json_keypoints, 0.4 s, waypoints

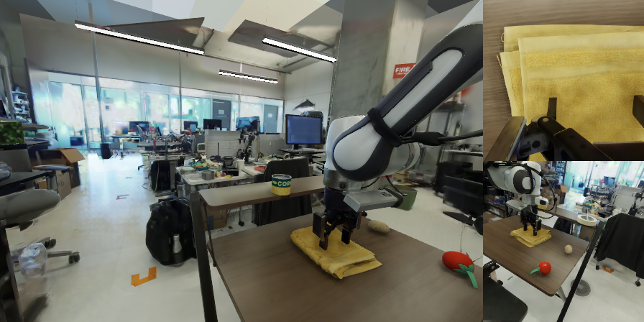R 671 50 29, -3 -1 -100, 6 100 -1, 77. Camera 361 478 340, 90 -39 -18, -40 -92 3
{"arm": {"points": [674.1, 51.2, 148.6, 667.8, 1.9, 29.1, 673.6, 98.9, 28.3]}}

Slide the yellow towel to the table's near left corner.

{"arm": {"points": [681.0, 64.0, 135.6, 679.3, 15.5, 15.5, 681.9, 112.9, 15.7]}}
